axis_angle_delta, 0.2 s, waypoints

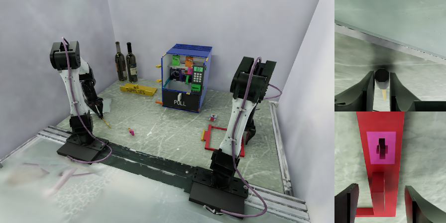R 256 -371 25, 0 -1 -100, 7 -100 1, 41. L 201 393 15, -10 -20 -98, 88 -48 0, 13. Camera -447 -266 627, 77 29 -58, 35 -94 0

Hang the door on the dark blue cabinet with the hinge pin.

right position: 0.1 0.1 0.0; rotation: 0.72 -0.66 -0.21 0.2; gripper: 4.1
left position: 0.0 0.0 0.0; rotation: 0.85 0.22 -0.48 0.7; gripper: 0.0
